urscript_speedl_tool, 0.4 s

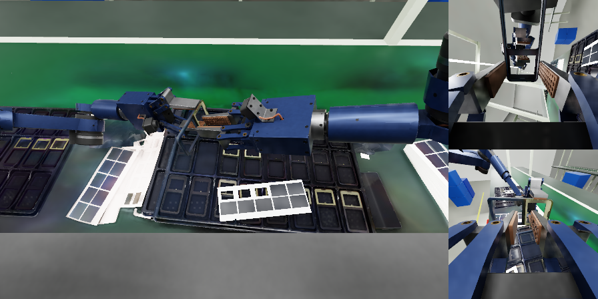R -32 305 251, -87 39 31, 34 -1 94, 20. L -53 314 284, 91 -27 -33, 24 96 -12, 48. Base. Head 0 57. Camera 559, -1 84 55, 100 1 0

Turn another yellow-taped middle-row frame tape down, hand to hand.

speedl(in_tool([-0.026, 0.027, -0.034, 0.04, -0.37, -0.06]), a=5) # right
rq_move(166) # right
speedl(in_tool([-0.011, 0.041, -0.024, -0.50, -0.09, 0.00]), a=5) # left
rq_move(110) # left
set_base([0.000, 0.000, 0.000])
set_head([0.00, 0.00])
